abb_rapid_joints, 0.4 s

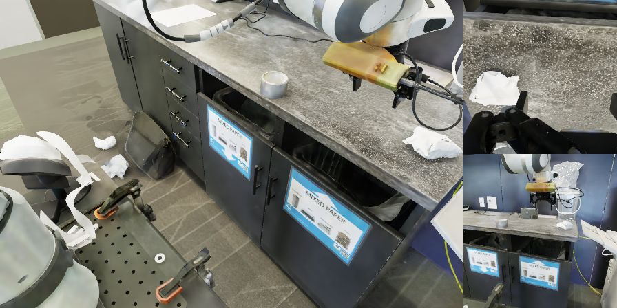R joints -12 23 3 -115 5 160 -14, 691 -112 140, 37 -1 -93, 1 100 -1, 88. Camera 86 -315 480, 49 55 -68, 74 -67 0
MoveAbsJ [-12.1,23.0,2.7,-114.9,5.3,160.3,-14.3], vmax, fine, tool0;
g_MoveTo 88.1;

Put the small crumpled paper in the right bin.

MoveAbsJ [-13.4,33.4,0.0,-99.1,5.8,154.4,-12.2], vmax, fine, tool0;
